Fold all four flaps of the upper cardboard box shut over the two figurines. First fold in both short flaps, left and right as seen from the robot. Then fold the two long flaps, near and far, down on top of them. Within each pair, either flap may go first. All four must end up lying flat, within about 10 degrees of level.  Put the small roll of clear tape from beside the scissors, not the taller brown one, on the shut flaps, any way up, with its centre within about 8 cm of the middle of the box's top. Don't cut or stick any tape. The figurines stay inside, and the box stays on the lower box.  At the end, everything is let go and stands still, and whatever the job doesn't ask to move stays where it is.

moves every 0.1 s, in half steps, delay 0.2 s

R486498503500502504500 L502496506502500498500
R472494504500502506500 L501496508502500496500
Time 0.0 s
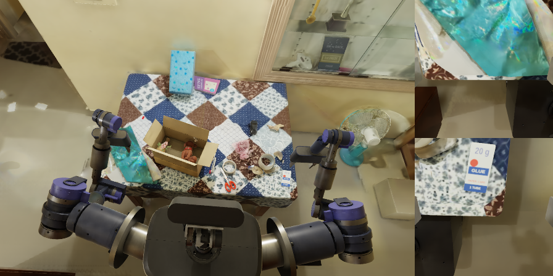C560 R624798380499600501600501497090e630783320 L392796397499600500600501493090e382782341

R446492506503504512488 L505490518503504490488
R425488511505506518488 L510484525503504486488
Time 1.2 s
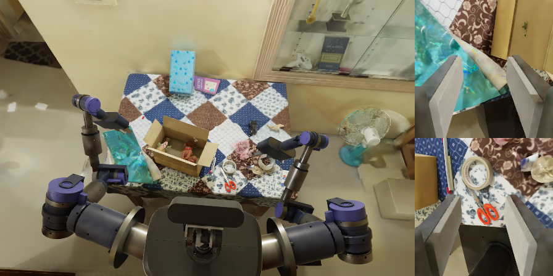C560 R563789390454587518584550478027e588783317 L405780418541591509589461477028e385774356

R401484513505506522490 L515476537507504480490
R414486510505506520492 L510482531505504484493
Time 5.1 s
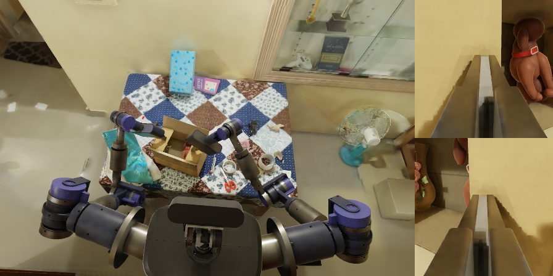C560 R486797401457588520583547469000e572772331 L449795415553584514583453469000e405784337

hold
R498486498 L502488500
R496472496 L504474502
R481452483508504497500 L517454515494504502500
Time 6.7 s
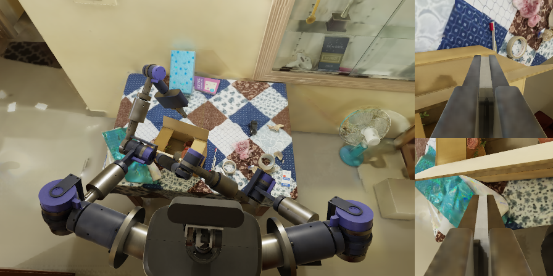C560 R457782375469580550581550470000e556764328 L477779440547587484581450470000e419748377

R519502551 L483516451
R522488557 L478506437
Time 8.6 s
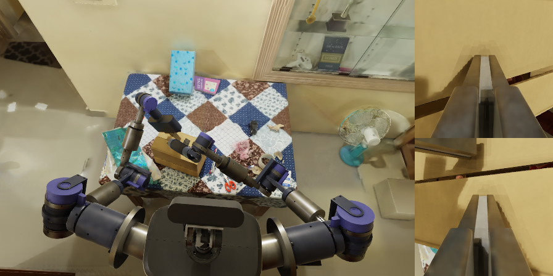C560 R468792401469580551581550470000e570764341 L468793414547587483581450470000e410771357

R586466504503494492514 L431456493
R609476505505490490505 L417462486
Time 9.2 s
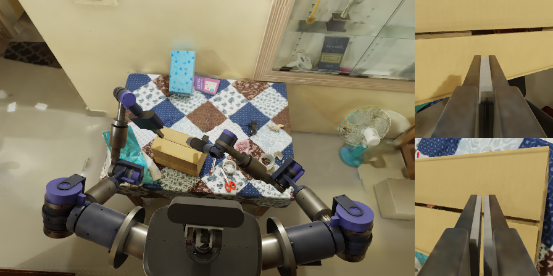C560 R498784402472580553589542482002e591769346 L443781410544589487584454471000e401771359

R606546499511482479510 L404496474511488513500
R596562498512480477509 L404496474509488513500
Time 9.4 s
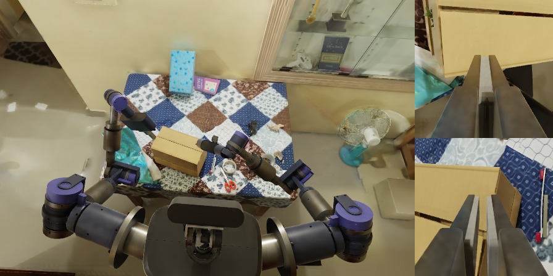C560 R511787402475580554593536490006e602772345 L433780407540591492587459472000e396773357

R586580492512478475513 L404496476511488515500e422510477
R580592493512478475511 L402496477511488515500e414508472
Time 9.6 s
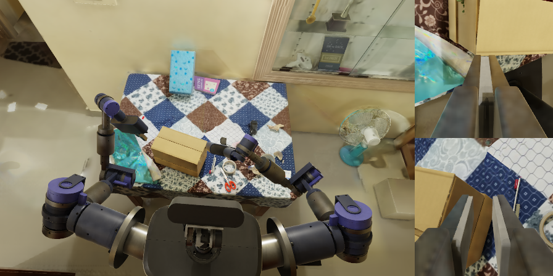C560 R521793402477579556596528499015e613774342 L423780404536593497590465475000e389775354

R576598491512478475511e589520448 L406498474509490513500
R576598491512478475509e582518444 L412498476509490513500
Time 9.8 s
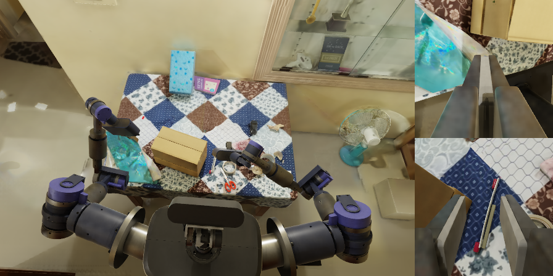C560 R529803401479579558598519509026e623776339 L412779402530595503593471478000e381776352

R567588487509484481506 L437498484507492510500
R561578490507488485500 L459498491504494506500e449496481
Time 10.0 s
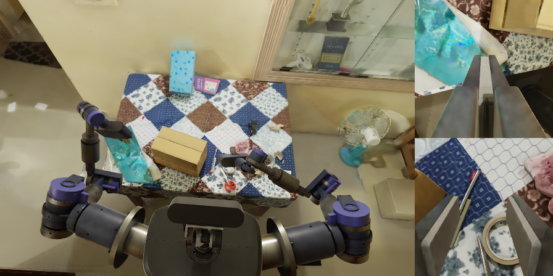C560 R537813400481578560598509519035e632777333 L403779399526596507595476481000e375776349

R546556493503492490500 L480500495e455494487
R530536496502496496500 L492500497
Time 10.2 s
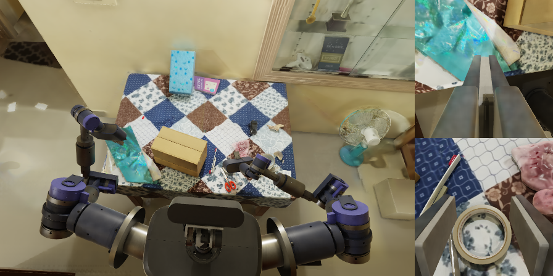C560 R543821399482577562597503524039e639778329 L398779398523597510596478483000e370776347

R514516499e511506481 L500500500
R504504500e499506488
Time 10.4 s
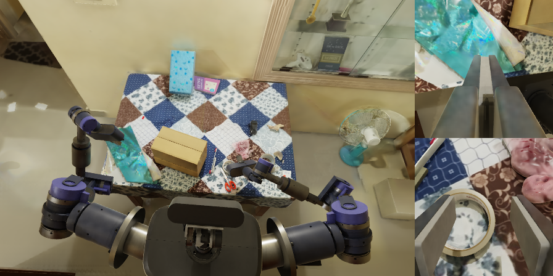C560 R546825398482577562597501526039e643778327 L397779398523597510596479483000e367776346

hold
hold
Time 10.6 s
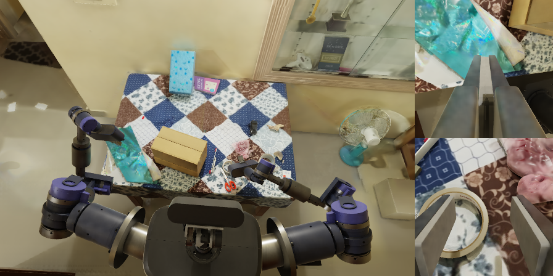C560 R547826398483577562597501526039e644778326 L397779398523597510596479483000e367776346

hold
hold
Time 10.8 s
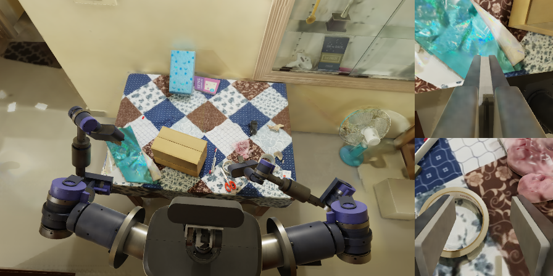C560 R547826398483577562597501526039e644778325 L397779398523597510596479483000e367776346

R500514502
R500528504
R498544506
R497556508
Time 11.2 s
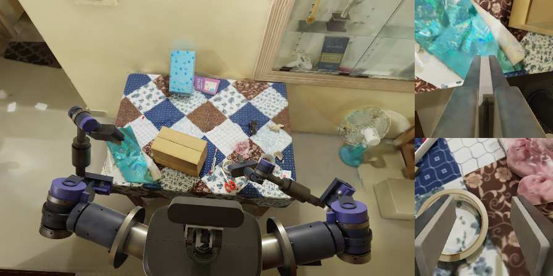C560 R547829399483576562597501526039e644778325 L397779398523597510596479483000e367776346

R499550508
R498540506e489512481
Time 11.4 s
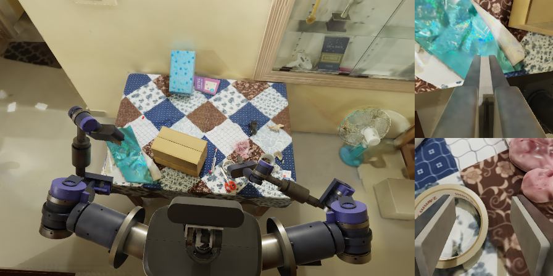C560 R547835400483576562597501526039e643779324 L397779398523597510596479483000e367776346

R498528504e489512481
R498520500
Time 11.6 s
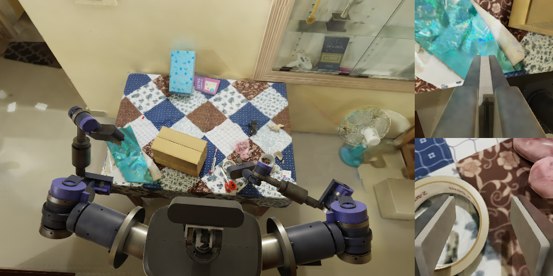C560 R547840401483576562597501526039e643780322 L397779398523597510596479483000e367776346

R500508500500500500467
R500500500500500500467
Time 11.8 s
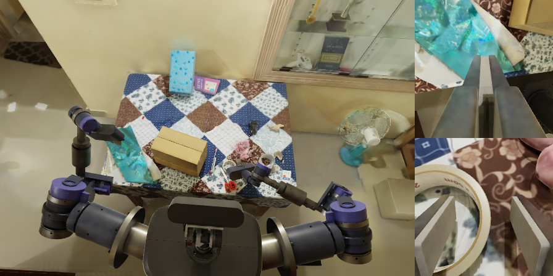C560 R547842401483577562597501526039e642781321 L397779398523597510596479483000e367776346

R500498502500500500486
R500500500500500500493
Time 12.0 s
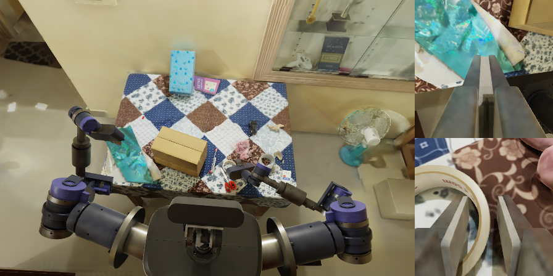C560 R547842401483577562597501526014e642781321 L397779398523597510596479483000e367776346

R500500500500500500493
R500500500500500500493
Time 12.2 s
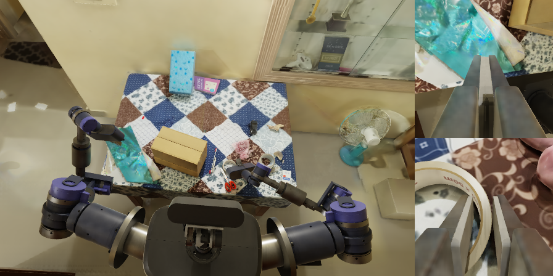C560 R547842401483577562597501526014e642781321 L397779398523597510596479483000e367776346

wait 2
R500490500
R500480500
R498456500
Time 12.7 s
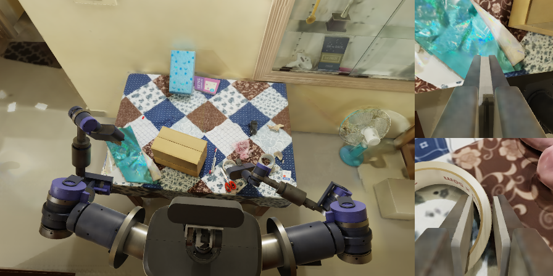C560 R547841401483577562597501526014e642781321 L397779398523597510596479483000e367776346

R498436500
R492416503
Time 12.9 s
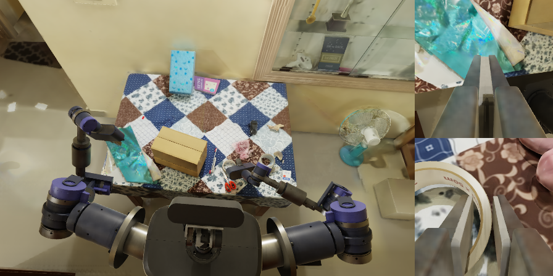C560 R546837400483577562597501526014e642781322 L397779398523597510596479483000e367776346

R488402503500498500490
R478392505500490500490e476492530
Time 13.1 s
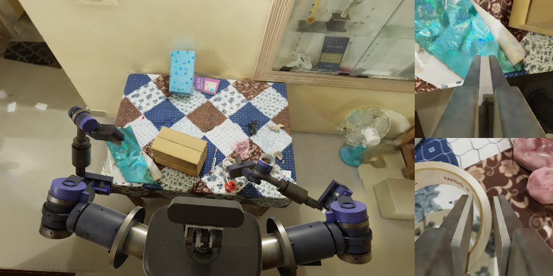C560 R546828400483577562597500526014e641779325 L397779398523597510596479483000e367776346

R470388506500486500490e470490534
R460386505500482502490
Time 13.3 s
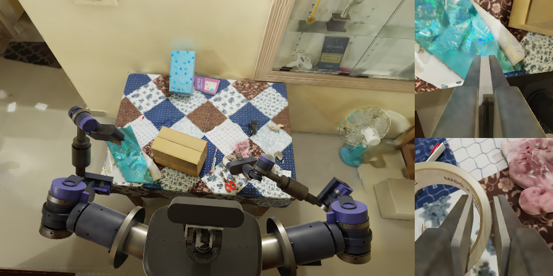C560 R544817401482577561596500529014e639778328 L397779398523597510596479483000e367776346

R456386505502478500490
R449400509502478500490
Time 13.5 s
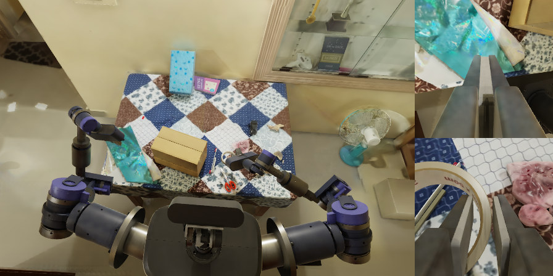C560 R540805401477577559593500536014e636776333 L397779398523597510596479483000e367776346

R439412512500478502490
R417440518500482502490e424486539
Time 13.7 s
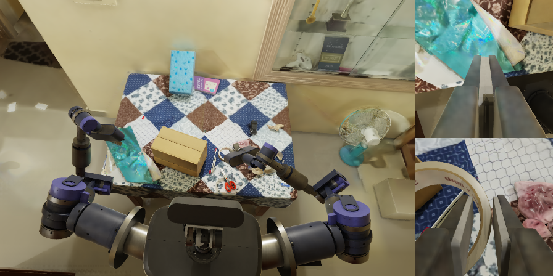C560 R534794402472577558590500544013e632773340 L397779398523597510596479483000e367776346

R399466523500484500490e408492528
R385482520498484502490
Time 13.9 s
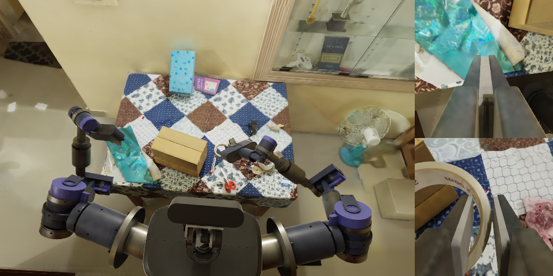C560 R526786405468576556587500550013e625771345 L397779398523597510596479483000e367776346

R379488524500484502490
R381494524500484500490
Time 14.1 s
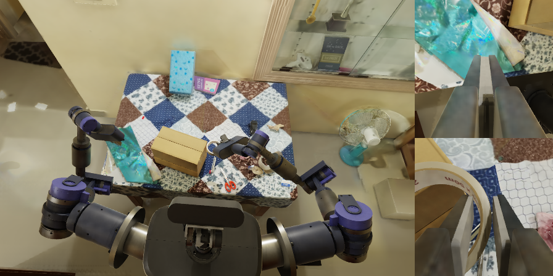C560 R514785407464577553584501555013e615769348 L397779398523597510596479483000e367776346

R385496524500486500490
R395504521500490500490e407492494
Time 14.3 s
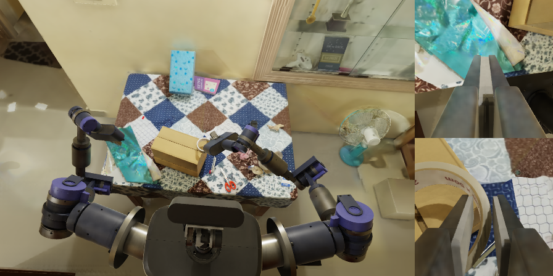C560 R502784410461577551580500560013e606766351 L397779398523597510596479483000e367776346

R403510519500494500490e409498482
R415518514
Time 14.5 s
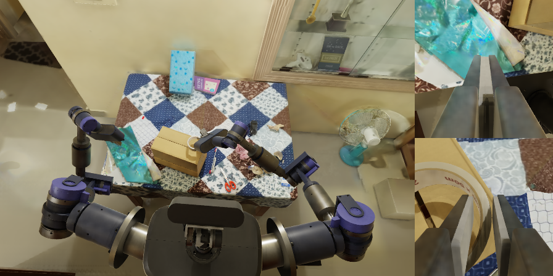C560 R490784413459577550577500564013e596765352 L397779398523597510596479483000e367776346

R425518513
R449514509
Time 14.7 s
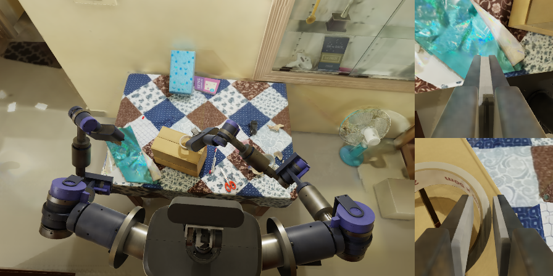C560 R481787414459577549577501564013e588764350 L397779398523597510596479483000e367776346

R466508506e465502484
R484504503e479506483
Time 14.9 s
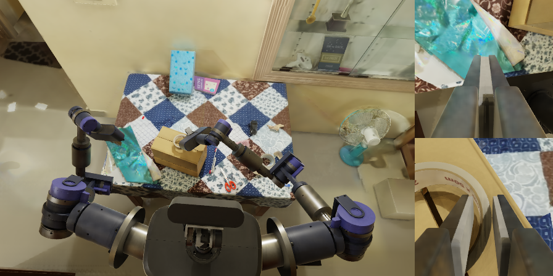C560 R475789415459577549577501564013e583763350 L397779398523597510596479483000e367776346

R494500496
hold
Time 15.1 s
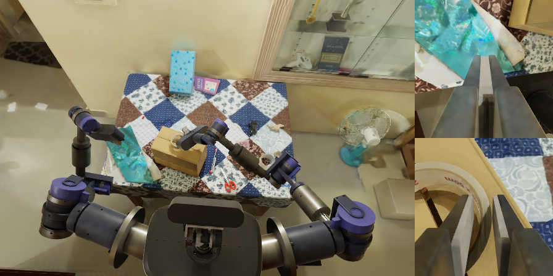C560 R473788416458577549577500564013e581763349 L397779398523597510596479483000e367776346

hold
hold
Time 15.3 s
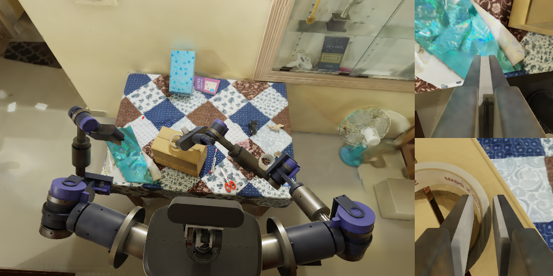C560 R473788416458577549577500564013e580763348 L397779398523597510596479483000e367776346

R500504500
R500508500
R500516500
R500522500
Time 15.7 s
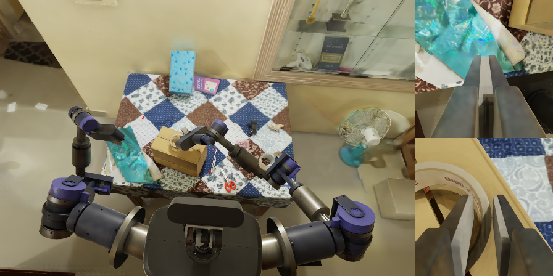C560 R473789416458577549577501564013e580763348 L397779398523597510596479483000e367776346

R500518500
R500510500e497510486
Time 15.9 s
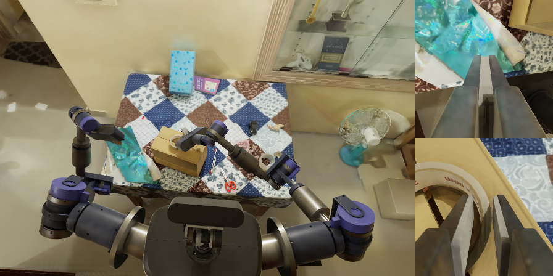C560 R472791416458577549577501564013e580764348 L397779398523597510596479483000e367776346

R500504500e497508488
hold
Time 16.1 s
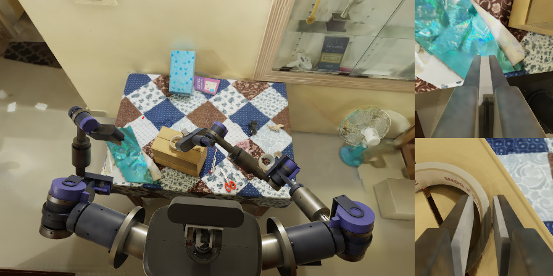C560 R473793416459577549577500564013e580765347 L397779398523597510596479483000e367776346

hold
hold
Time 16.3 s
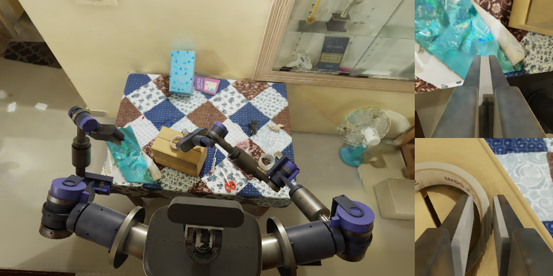C560 R473793416459577549577500564013e580765346 L397779398523597510596479483000e367776346

R502502500500500500518
R500502500500500500518
R500500500500500500507
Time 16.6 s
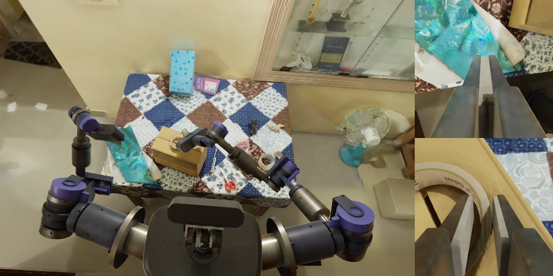C560 R473793416459577549577500564023e580765346 L397779398523597510596479483000e367776346

hold
hold
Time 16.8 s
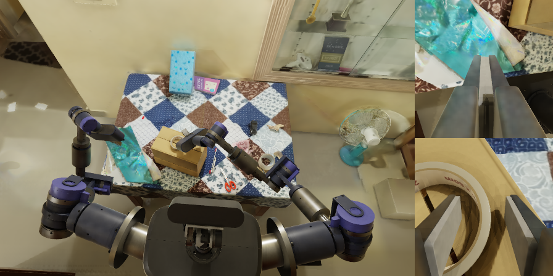C560 R473793416459577549577500564031e580765346 L397779398523597510596479483000e367776346

hold
R502490498
R504478498
R516460495
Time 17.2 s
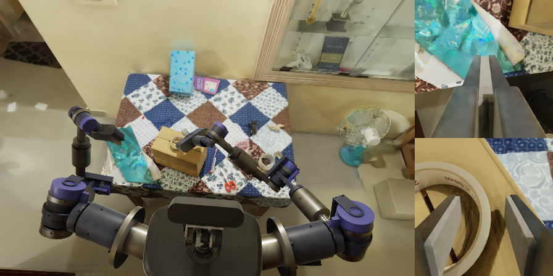C560 R473793416459577549577500564031e580765346 L397779398523597510596479483000e367776346

R527446490
R555448490
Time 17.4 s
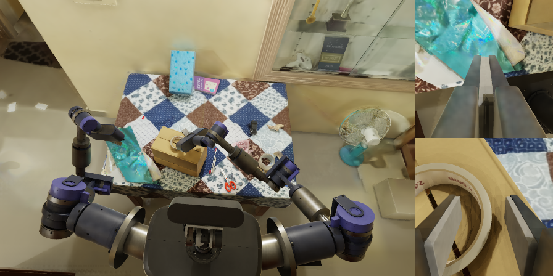C560 R474789415459577549576500564031e581764347 L397779398523597510596479483000e367776346

R578454491498502498500e534514498
R594464490492512495500e522510497
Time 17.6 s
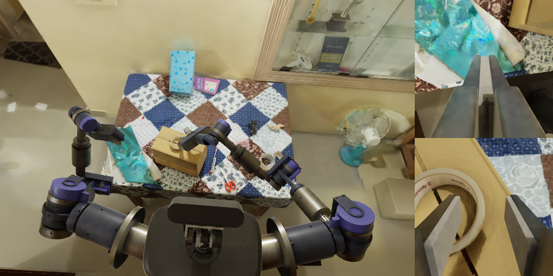C560 R479782414458577549576500564031e583765348 L397779398523597510596479483000e367776346

R605476485483520493500
R611482484479524487500
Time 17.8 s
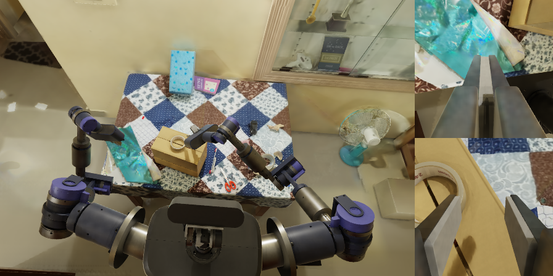C560 R489778412462579548579501562031e586765348 L397779398523597510596479483000e367776346

R613486482475528486500
R607486481475528486500e495488508
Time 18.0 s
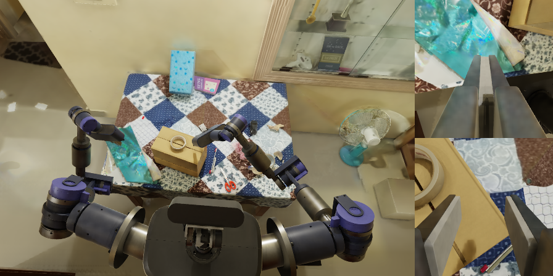C560 R502777410470585544584502554031e588764349 L397779398523597510596479483000e367776346

R601486483477528486500e490490507
R569490485483520491500
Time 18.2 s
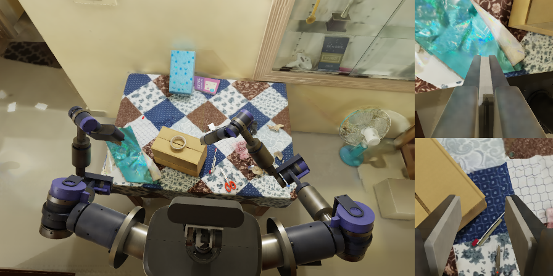C560 R515776408480590538590502543031e588763351 L397779398523597510596479483000e367776346

R543494491490512495500
R522498497496506496500
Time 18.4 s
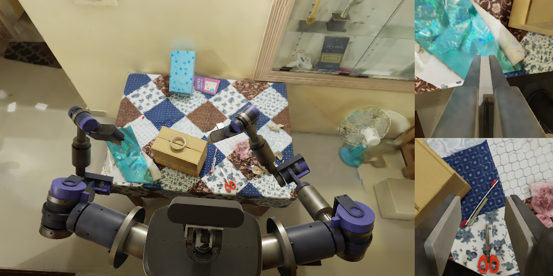C560 R522774406486593533593501536031e588762352 L397779398523597510596479483000e367776346

R506498500
hold
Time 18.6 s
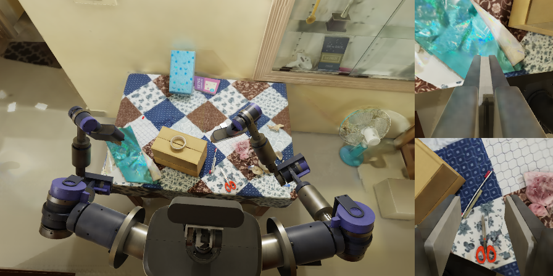C560 R525774406488594532594500534031e588762352 L397779398523597510596479483000e367776346

hold
hold
